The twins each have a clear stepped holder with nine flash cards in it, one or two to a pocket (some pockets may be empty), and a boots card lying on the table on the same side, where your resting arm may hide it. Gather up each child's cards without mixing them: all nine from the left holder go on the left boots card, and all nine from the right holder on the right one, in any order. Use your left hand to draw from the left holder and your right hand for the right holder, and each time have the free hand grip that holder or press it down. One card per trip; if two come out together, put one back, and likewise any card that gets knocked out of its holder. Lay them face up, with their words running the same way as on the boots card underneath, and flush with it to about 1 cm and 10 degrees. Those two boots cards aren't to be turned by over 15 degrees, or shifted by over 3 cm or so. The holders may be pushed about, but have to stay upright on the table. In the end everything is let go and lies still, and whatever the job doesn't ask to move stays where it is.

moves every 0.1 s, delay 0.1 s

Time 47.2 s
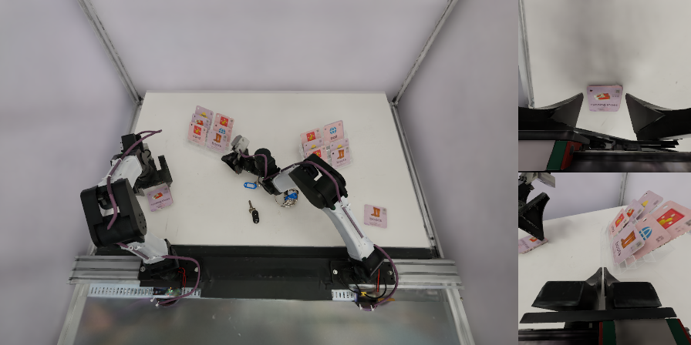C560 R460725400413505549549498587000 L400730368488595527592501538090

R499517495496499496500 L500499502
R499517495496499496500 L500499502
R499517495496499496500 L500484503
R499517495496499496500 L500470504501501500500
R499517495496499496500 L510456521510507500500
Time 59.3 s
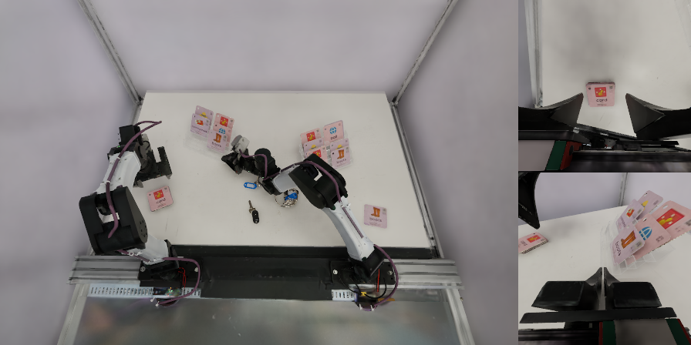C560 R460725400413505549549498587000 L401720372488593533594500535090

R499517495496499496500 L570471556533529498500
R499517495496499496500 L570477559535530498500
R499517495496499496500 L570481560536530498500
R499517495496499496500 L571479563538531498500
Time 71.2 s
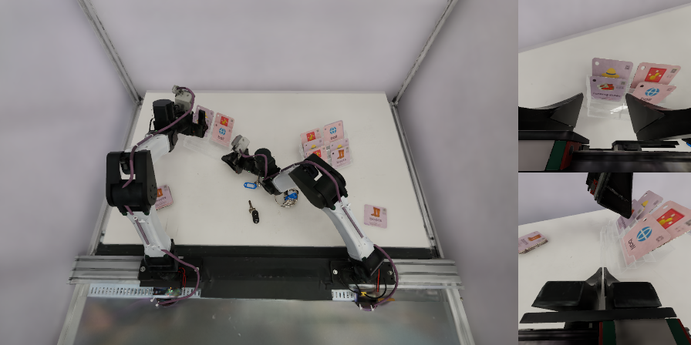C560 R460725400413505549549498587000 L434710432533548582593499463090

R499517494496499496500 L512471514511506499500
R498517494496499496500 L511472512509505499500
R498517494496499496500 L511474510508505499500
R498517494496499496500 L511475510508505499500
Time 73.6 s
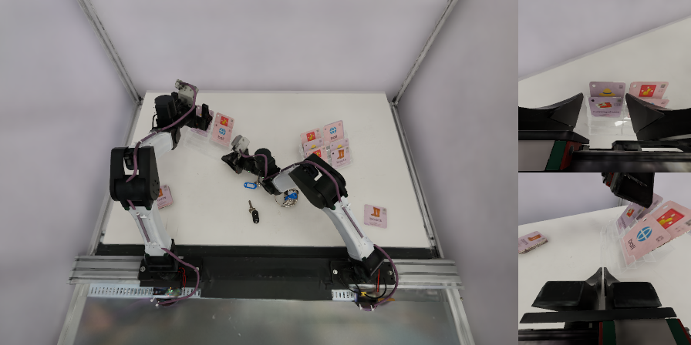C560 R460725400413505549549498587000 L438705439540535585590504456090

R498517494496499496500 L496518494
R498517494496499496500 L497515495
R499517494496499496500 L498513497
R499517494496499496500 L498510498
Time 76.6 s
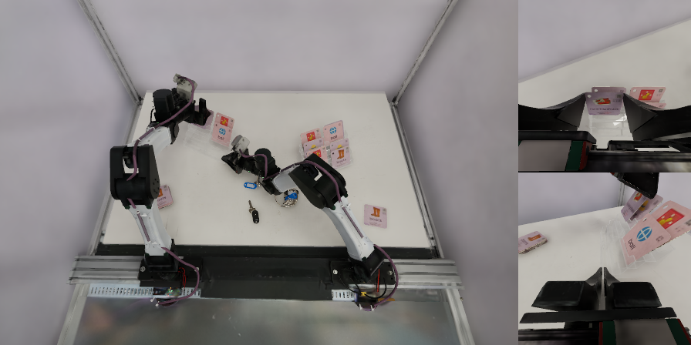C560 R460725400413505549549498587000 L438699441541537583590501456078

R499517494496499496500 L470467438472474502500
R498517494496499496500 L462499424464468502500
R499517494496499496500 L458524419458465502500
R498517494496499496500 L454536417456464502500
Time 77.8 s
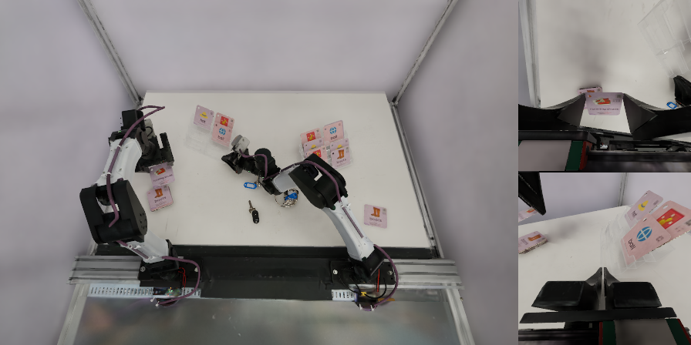C560 R460725400413505549549498587000 L405714379494593536594494532078

R498517494496499496500 L484534469493496505500
R498517494496499496500 L491525487498500505500
R499517494496499496500 L493517498501502506500
R499517494496499496500 L493511502501502505500
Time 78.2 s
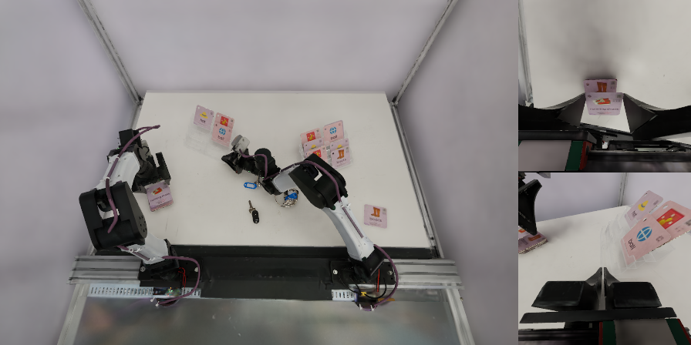C560 R460725400413505549549498587000 L402725368492596527592496539078

R498517494496499496500 L493509500500502505500
R498517494496499496500 L494506498499501504500
R498517494496499496500 L495505496498501504500
R499517494496499496500 L495504494497501504500
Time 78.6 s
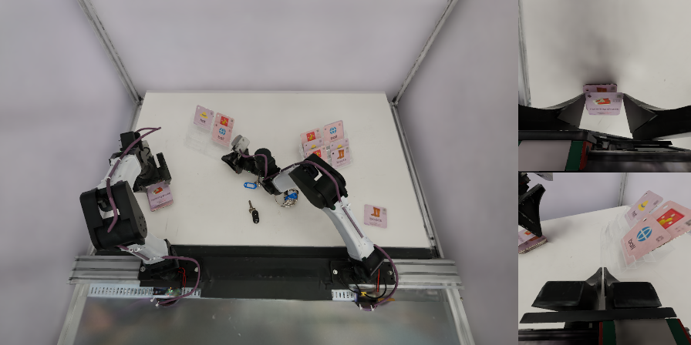C560 R460725400413505549549498587000 L402727370491595531592496538078

R499517494496499496500 L495503494496501504500
R499517494496499496500 L495504493496501504500
R498517494496499496500 L496504492496501503500
R498517494496499496500 L497503493496501503500
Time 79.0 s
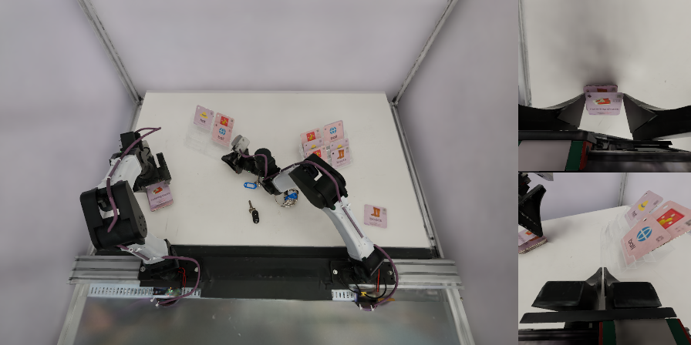C560 R460725400413505549549498587000 L401727370490595531592497538078

R498517494496499496500 L498502494497501502500
R498517494496499496500 L499501495
R498517494496499496500 L500501496
R499517494496499496500 L502501496
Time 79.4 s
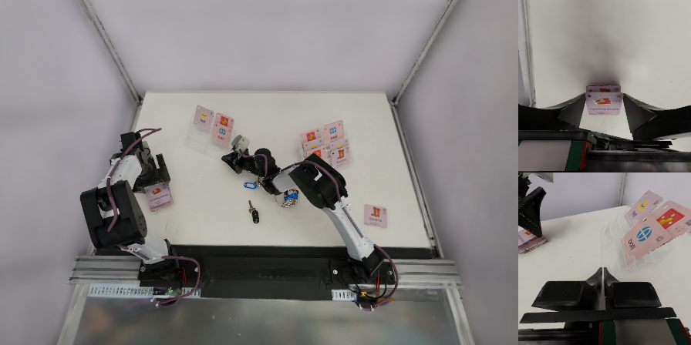C560 R460725400413505549549498587000 L400728369488595529593500538078

R498517494496499496500 L502501498
R498517494496499496500 L502500499
R498517494496499496500 L501500500
R499517494496499496500
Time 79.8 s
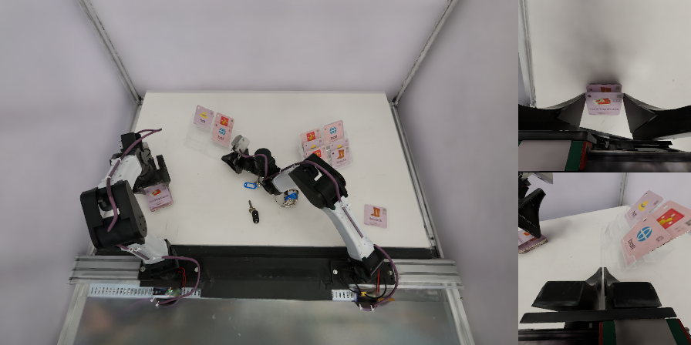C560 R460725400413505549549498587000 L400728368488595528593501537078

R498517494496499496500
R498517494496499496500
R499517494496499496500 L500500501500500500514
R498517494496499496500 L500500501500500500514
R498517494496499496500 L500500501500500500511
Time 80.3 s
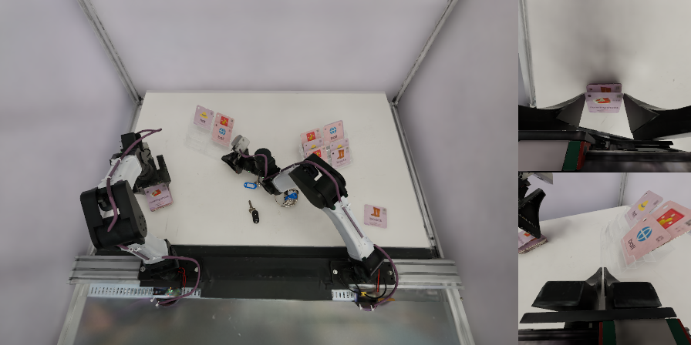C560 R460725400413505549549498587000 L400728368488595528593501537085

R498517494496499496500
R499517494496499496500
R498517494496499496500
R498517494496499496500 L501484501
R499517494496499496500 L502468502501500500500
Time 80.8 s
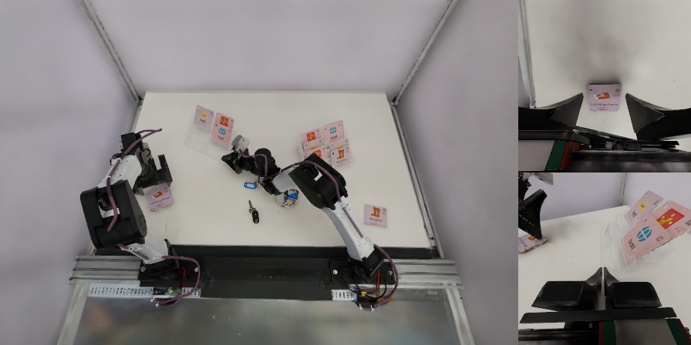C560 R460725400413505549549498587000 L400728368488595528593501537090

R499517494496499496500 L518454518510507500500
R498517494496499496500 L533444535520514500500
R498517494496499496500 L555446550529522500500
R498517494496499496500 L566450559534527499500
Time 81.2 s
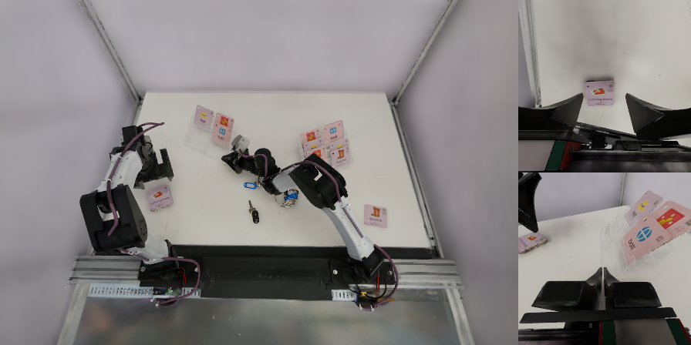C560 R460725400413505549549498587000 L405720372490594533595500531090

R498517494496499496500 L570454569538529498500
R499517494496499496500 L571457574541529497500
R499517494496499496500 L572460574542530497500
R498517494496499496500 L573462573543531497500
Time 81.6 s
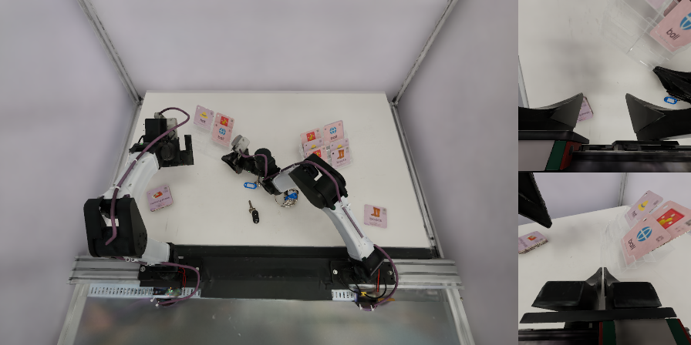C560 R460725400413505549549498587000 L425711388503580560600495502090

R498517494496499496500 L575464574543532497500
R498517494496499496500 L575466575543532497500
R498517494496499496500 L569471570539528497500
R498517494496499496500 L562473565535525497500
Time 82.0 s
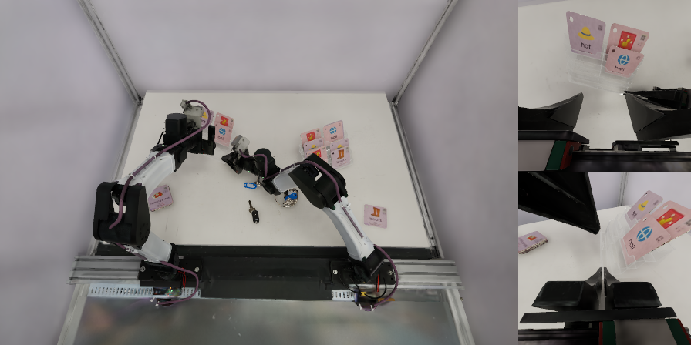C560 R460725400413505549549498587000 L445708408524558577596497473090

R499517494496499496500 L546475553528517497500
R498517494496499496500 L533473546523511497500
R498517494496499496500 L522465533520507497500
R498517494496499496500 L516463523517506497500
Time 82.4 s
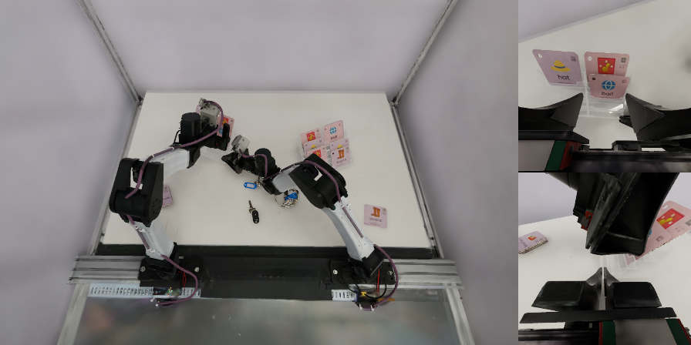C560 R460725400413505549549498587000 L455713420535547581591501460090

R499517494496499496500 L513466515514505497500
R499517494496499496500 L512469512512505497500
R498517494496499496500 L512471511510505498500
R498517494496499496500 L511473510510504498500
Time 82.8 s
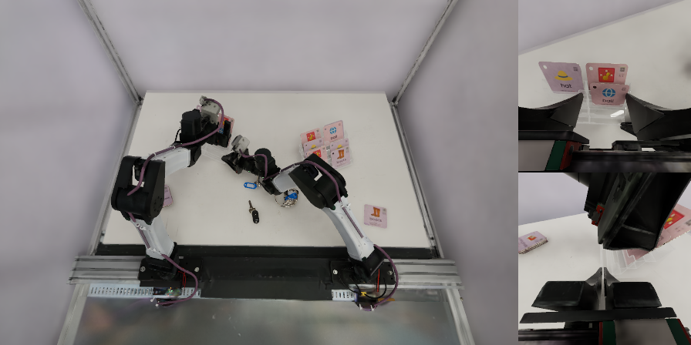C560 R460725400413505549549498587000 L456711423536543583591503459090

R498517494496499496500 L510476508509504498500
R499517494496499496500 L507484505506503498500
R498517494496499496500 L504491502503502499500
R499517494496499496500 L501495501
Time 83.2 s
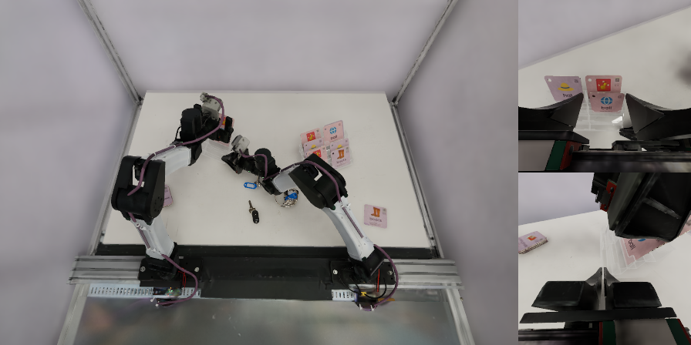C560 R460725400413505549549498587000 L459705425540536584589504456090

R498517494496499496500 L499498500
R499517494496499496500
R498517494496499496500
R498517494496499496500
R498517494496499496500
R498517494496499496500
R498517494496499496500
R498517494496499496500
R499517494496499496500
R499517494496499496500
R498517494496499496500 L501502501
R498517494496499496500 L504504504498500500500
R499517494496499496500 L504506505
R499517494496499496500 L504509506
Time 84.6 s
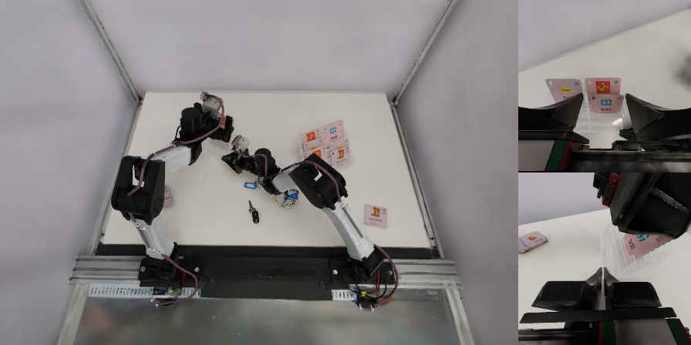C560 R460725400413505549549498587000 L459704426541534585589505455090

R499517494496499496500 L503516502
R498517494496499496500 L501522499497500500500
R498517494496499496500 L500522497
R499517494496499496500 L499523495
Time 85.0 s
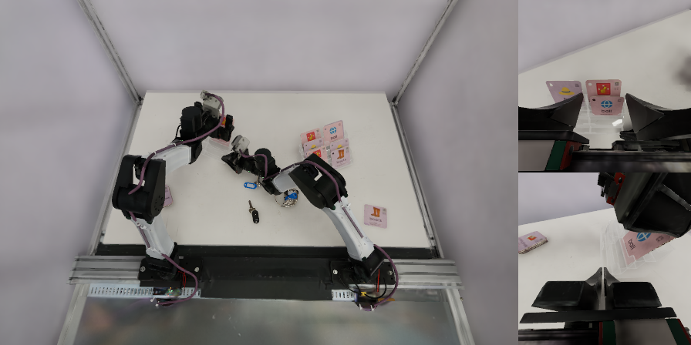C560 R460725400413505549549498587000 L460704427541534585589505455090

R498517494496499496500 L499523495
R498517494496499496500 L500521496497500501500
R499517494496499496500 L500518498
R499517494496499496500 L500518498497500501500
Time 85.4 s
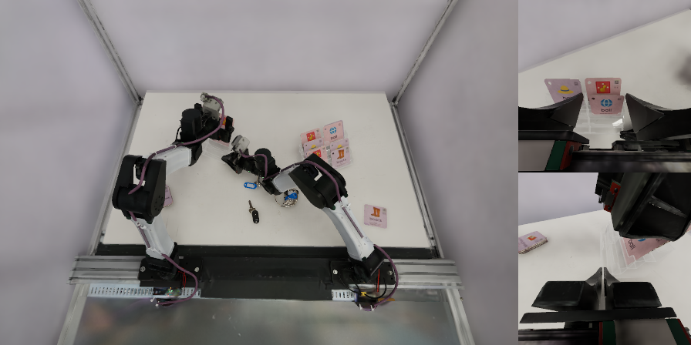C560 R460725400413505549549498587000 L460705426541534585589505455090

R498517494496499496500 L500518498497500501500
R498517494496499496500 L500519497497500501500
R498517494496499496500 L500518497497500501500
R499517494496499496500 L500513497
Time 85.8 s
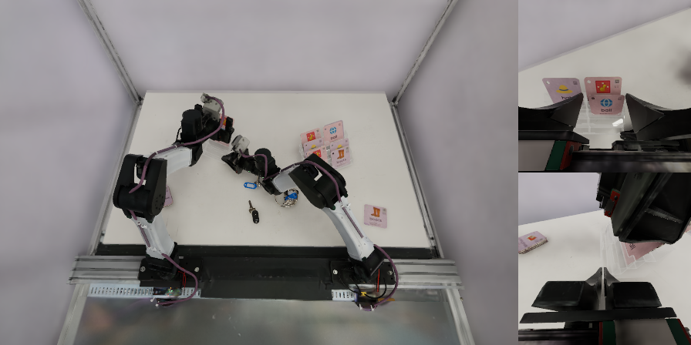C560 R460725400413505549549498587000 L460706426541534585589505455090

R499517494496499496500 L500504499
R498517494496499496500
R498517494496499496500
R498517494496499496500
R498517494496499496500
R498517494496499496500 L500499500500499500483
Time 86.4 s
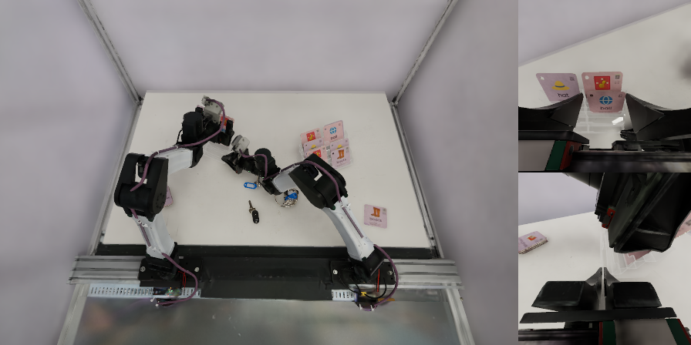C560 R460725400413505549549498587000 L459710426541536584589504455090

R498517494496499496500 L500499500500499500483
R498517494496499496500 L500499500500499500487
R498517494496499496500
R498517494496499496500
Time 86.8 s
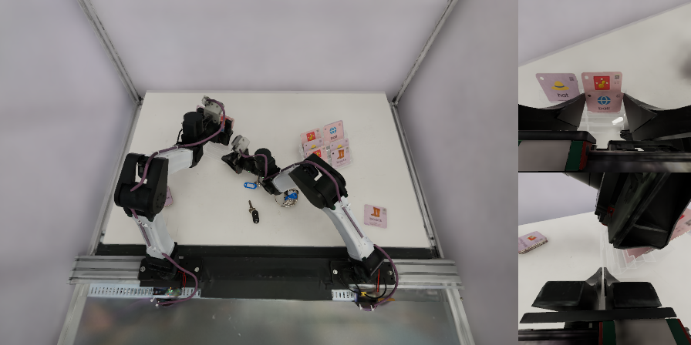C560 R460725400413505549549498587000 L460710426541536584589504455078

R498517494496499496500
R498517494496499496500 L500497500500500499506
R498517494496499496500 L501495501
R498517494496499496500 L502488504
R498517494496499496500 L504482507
R498517494496499496500 L505467509
R498517494496499496500 L507451512
R498517494496499496500 L502431509499497499500
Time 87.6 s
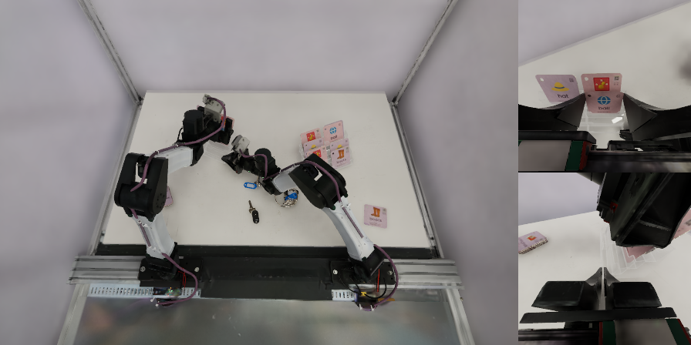C560 R460725400413505549549498587000 L460708427541538583589504454078

R498517494496499496500 L494419503496495499500
R498517494496499496500 L472434480486485499500
R498517494496499496500 L453454460476478499500
R498517494496499496500 L438491442466471499500
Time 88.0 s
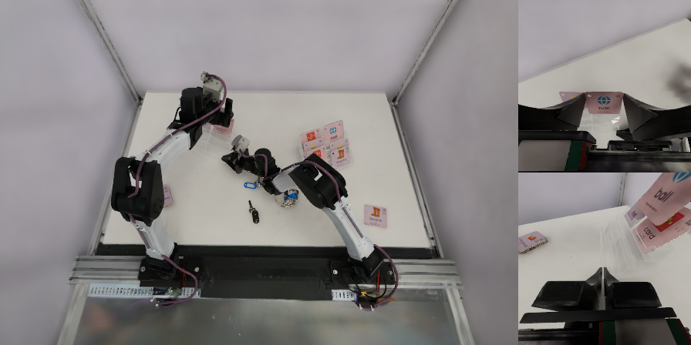C560 R460725400413505549549498587000 L460689428537540584591503458078

R498517494496499496500 L432518436460467500500
R498517494496499496500 L426533435458464500500
R498517494496499496500 L426536434458463500500
R498517494496499496500 L428531432462465500500
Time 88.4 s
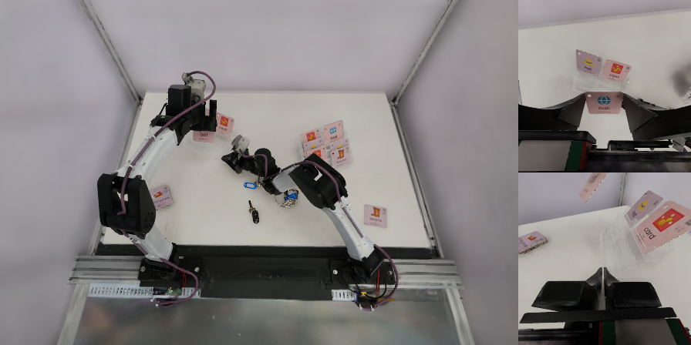C560 R460725400413505549549498587000 L444692412515567573599494485078

R498517494496499496500 L430524431467468500500
R498517494496499496500 L432523431474473500500
R498517494496499496500 L434525431479478500500
R498517494496499496500 L437530429481481500500
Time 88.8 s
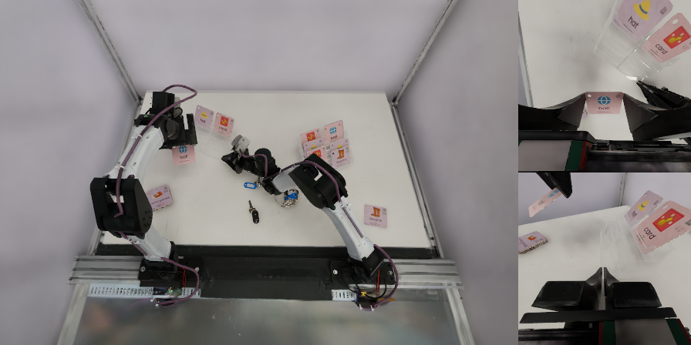C560 R460725400413505549549498587000 L424702395497586551599495515078

R498517494496499496500 L440532432483484499500
R498517494496499496500 L447532440485487499500
R498517494496499496500 L453532446487490499500
R498517494496499496500 L471531463491495499500
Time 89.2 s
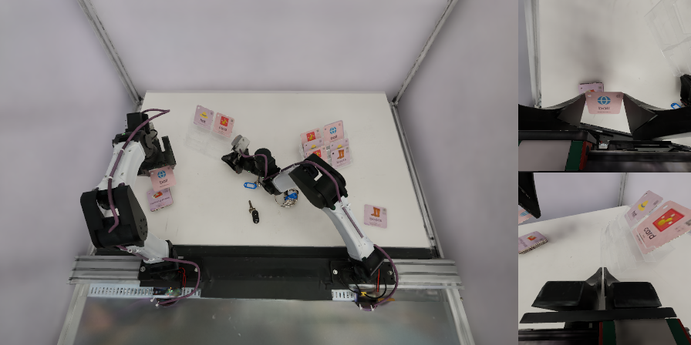C560 R460725400413505549549498587000 L408712378489593536594498533078

R498517494496499496500 L485531478496499499500
R498517494496499496500 L494524492
R498517494496499496500 L497518499
R498517494496499496500 L498511503
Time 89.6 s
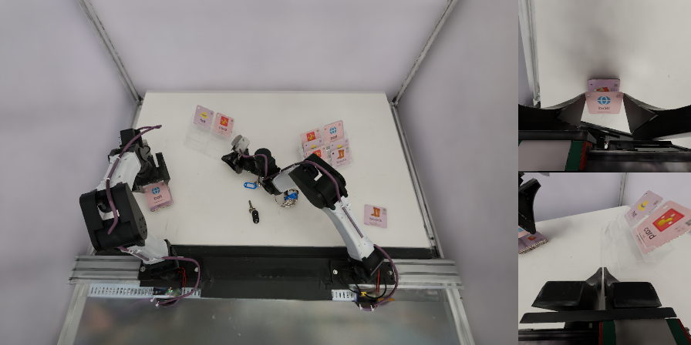C560 R460725400413505549549498587000 L401724367488596526593501538078

R498517494496499496500 L498509502
R498517494496499496500 L498507500
R498517494496499496500 L499506497
R498517494496499496500 L499504496498500498500
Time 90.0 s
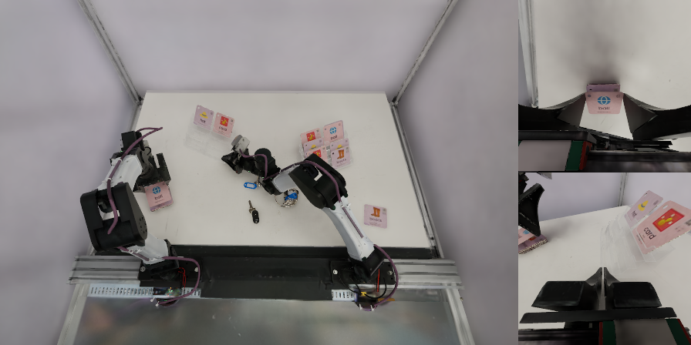C560 R460725400413505549549498587000 L400726369487594530593501537078

R498517494496499496500 L500504495497499498500
R498517494496499496500 L500504494497499498500
R498517494496499496500 L500504493497499498500
R498517494496499496500 L500503494497499498500
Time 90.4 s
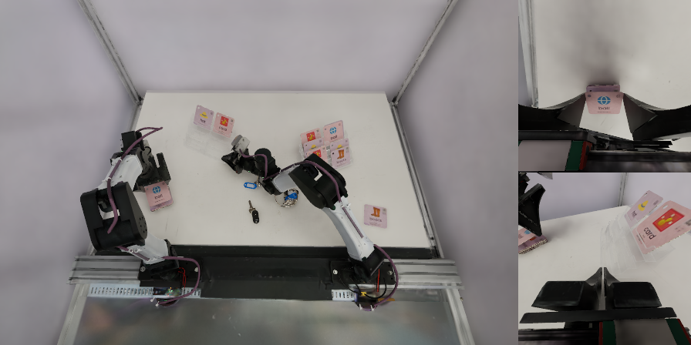C560 R460725400413505549549498587000 L400727370487594530593501537078

R498517494496499496500 L500502494497499498500
R498517494496499496500 L501502494497500498500
R498517494496499496500 L501501496
R498517494496499496500 L501500498
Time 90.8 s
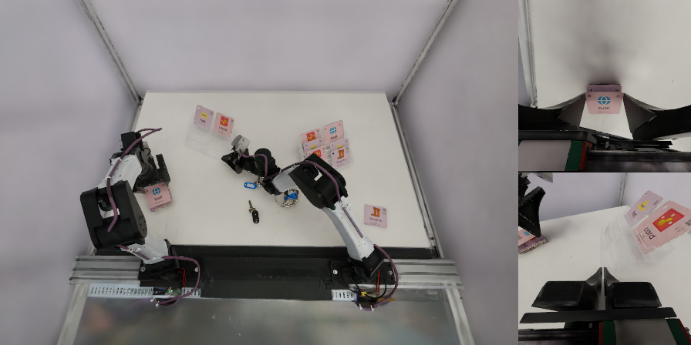C560 R460725400413505549549498587000 L400727369487595528593501538078

R498517494496499496500
R498517494496499496500
R498517494496499496500
R498517494496499496500 L500499502
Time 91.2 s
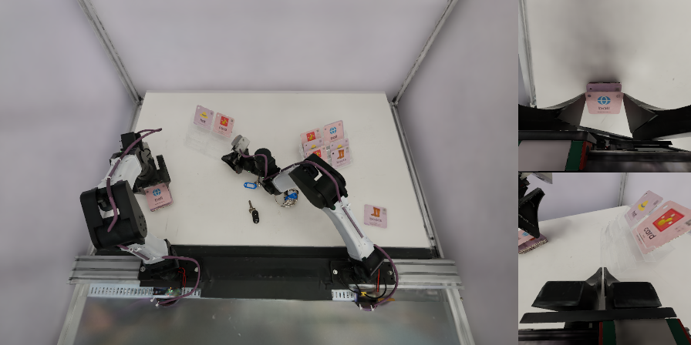C560 R460725400413505549549498587000 L400728368489596527593501537078

R498517494496499496500 L499498502
R498517494496499496500 L499498502
R498517494496499496500 L499498502
R498517494496499496500 L499498502
R498517494496499496500 L499498502
R498517494496499496500 L499498502501499500514
R498517494496499496500 L500498502501499500513
R498517494496499496500 L500498502501499500511
R498517494496499496500 L500498502
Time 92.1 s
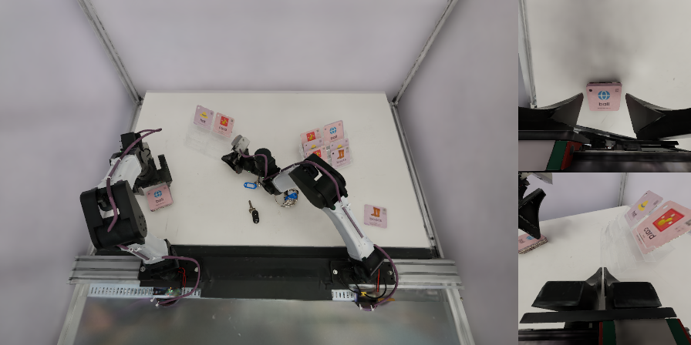C560 R460725400413505549549498587000 L400728368489596527593501537090

R498517494496499496500 L500499502
R498517494496499496500
R498517494496499496500 L500486501
R498517494496499496500 L500472501
R498517494496499496500 L510459517506505500500
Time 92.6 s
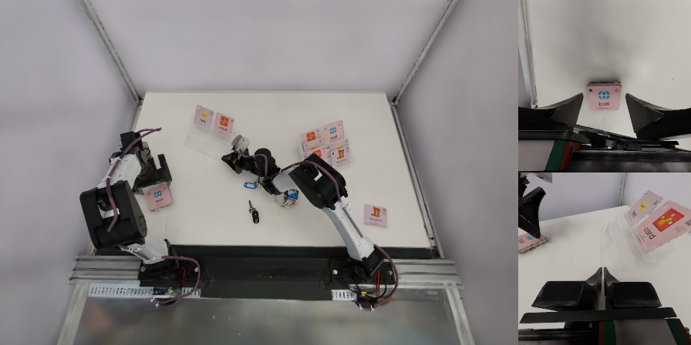C560 R460725400413505549549498587000 L400727368489596527593501537090

R498517494496499496500 L520452529511511500500
R498517494496499496500 L533455545517518500500
R498517494496499496500 L544458556522524500500
R498517494496499496500 L547462564525527500500
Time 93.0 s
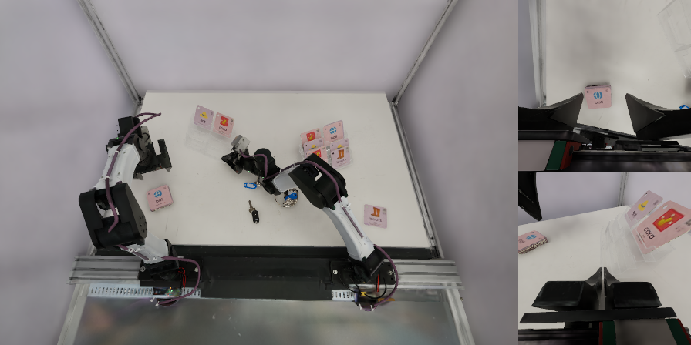C560 R460725400413505549549498587000 L402715377490593535595498532090

R498517494496499496500 L546464572528528500500
R498517494496499496500 L546465579530528500500
R498517494496499496500 L547468583531529500500
R498517494496499496500 L549470584531530500500
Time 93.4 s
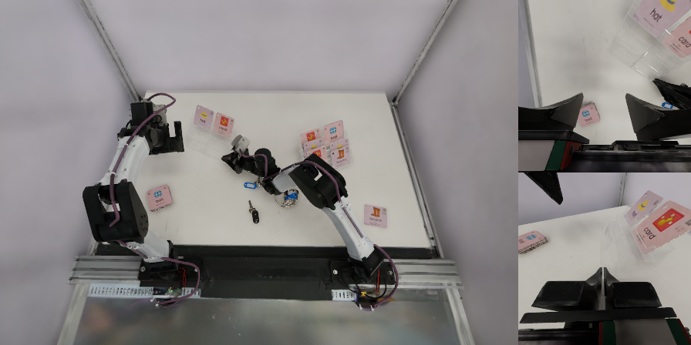C560 R460725400413505549549498587000 L416705398503581558600493504090

R498517494496499496500 L550469585533531500500
R498517494496499496500 L551467585534530500500
R498517494496499496500 L552466583534530500500
R498517494496499496500 L548474574530526500500
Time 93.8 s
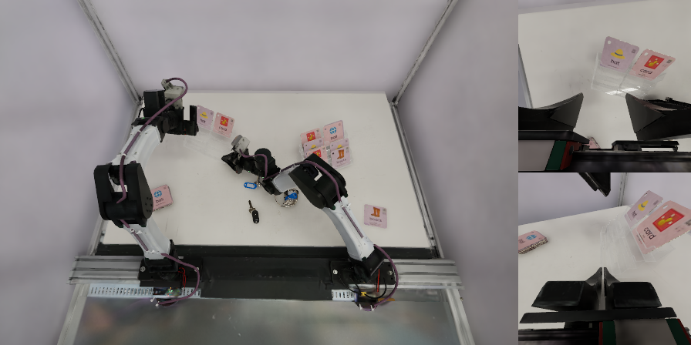C560 R460725400413505549549498587000 L428701421521565573597494477090

R498517494496499496500 L544480565526522500500
R498517494496499496500 L534490547520515500500
R498517494496499496500 L526496534514510500500
R498517494496499496500 L519493520511507501500
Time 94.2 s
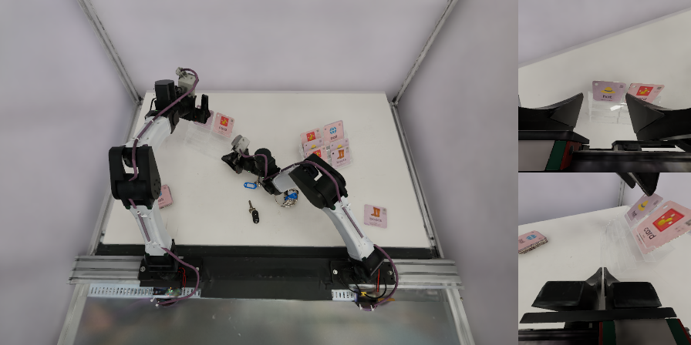C560 R460725400413505549549498587000 L437701439535552578592499460090

R498517494496499496500 L514488514509505501500
R498517494496499496500 L512484509509504501500
R498517494496499496500 L511485508508504500500
R498517494496499496500 L511487506507504500500
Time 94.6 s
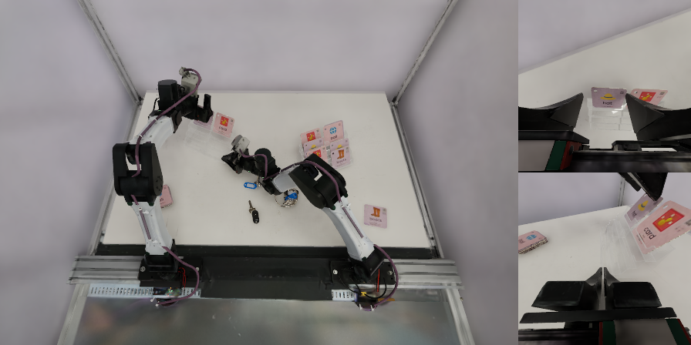C560 R460725400413505549549498587000 L439702442536550579591501458090

R498517494496499496500 L511488506506504500500
R498517494496499496500 L510490505506503500500
R498517494496499496500 L507493503504502500500
R498517494496499496500 L503496502
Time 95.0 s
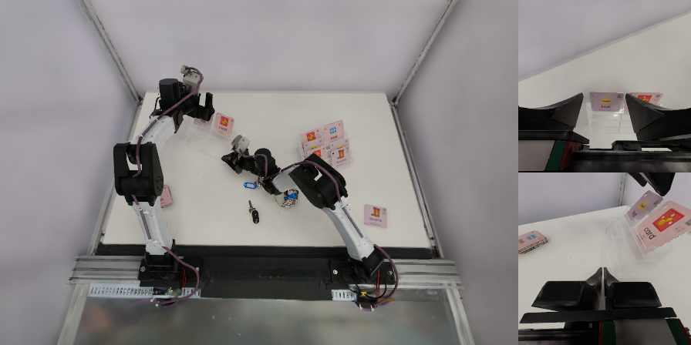C560 R460725400413505549549498587000 L441699443538546580590503456090

R498517494496499496500
R498517494496499496500 L498502499
R498517494496499496500 L498502499
R498517494496499496500 L498502499
R498517494496499496500 L498502499
R498517494496499496500 L498502499
R498517494496499496500 L498502499
R498517494496499496500 L498502499
R498517494496499496500 L499502499
R498517494496499496500 L499502499
R498517494496499496500 L499506502501500500500
R498517494496499496500 L497509506503500499500
R498517494496499496500 L499512507503500499500
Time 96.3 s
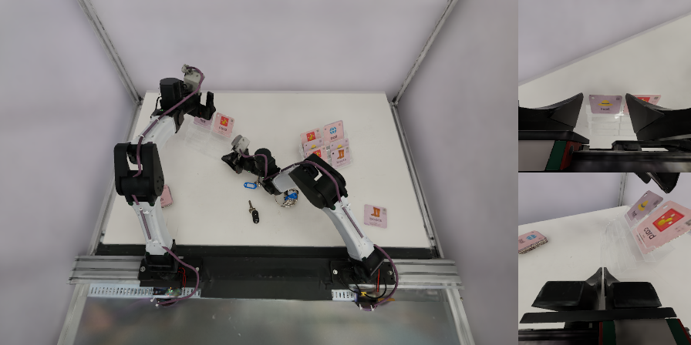C560 R460725400413505549549498587000 L442698444539544581589504455090

R498517494496499496500 L501517507
R498517494496499496500 L500522501
R498517494496499496500 L498522497
R498517494496499496500 L497520494
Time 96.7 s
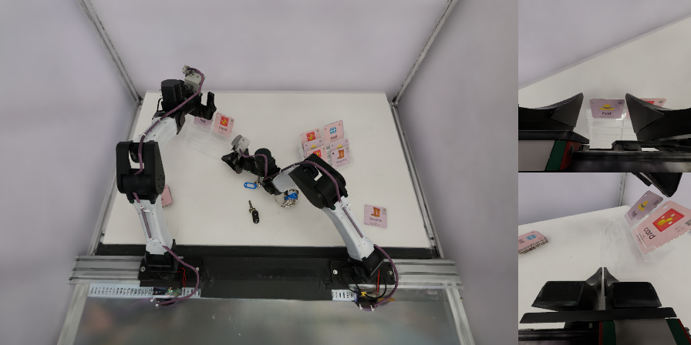C560 R460725400413505549549498587000 L442701446539542582589505455090

R498517494496499496500 L497516494
R498517494496499496500 L496511496
R498517494496499496500 L496507497
R498517494496499496500 L496504499
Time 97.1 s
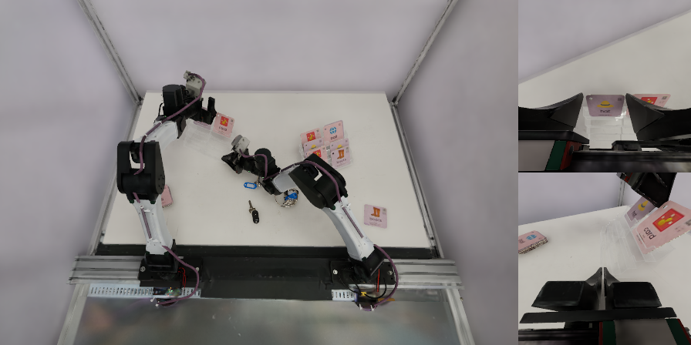C560 R460725400413505549549498587000 L442704444540543581589504454090

R498517494496499496500 L496504499
R498517494496499496500 L496505498
R498517494496499496500 L496505498
R498517494496499496500 L496505498
